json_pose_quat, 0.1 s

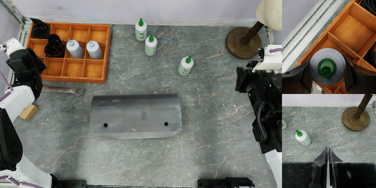R 378 -310 263, 93 -1 -36, -1 -100 1, 0. L 489 462 61, 68 52 -52, 60 -80 -1, 50. Camera 116 2 866, 29 0 -96, -1 -100 0
{"right": {"position": [0.378, -0.310, 0.263], "rotation": [0.005, 0.825, -0.003, 0.565], "gripper": 0.000}, "left": {"position": [0.489, 0.462, 0.061], "rotation": [0.161, -0.827, -0.271, -0.465], "gripper": 0.050}}

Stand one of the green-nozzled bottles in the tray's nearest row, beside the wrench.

{"left": {"position": [0.490, 0.462, 0.061], "rotation": [0.163, -0.821, -0.279, -0.470], "gripper": 0.008}}
